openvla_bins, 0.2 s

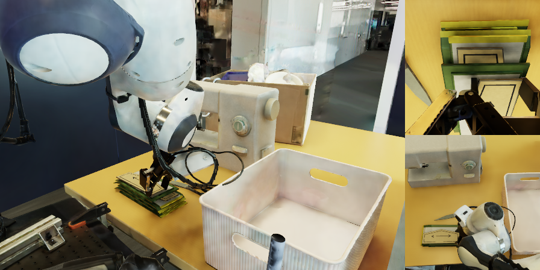R -132 156 875, -30 79 54, -68 22 -70, 53. Camera 493, 0 -94 -33

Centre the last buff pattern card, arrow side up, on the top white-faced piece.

128 128 128 128 127 129 39
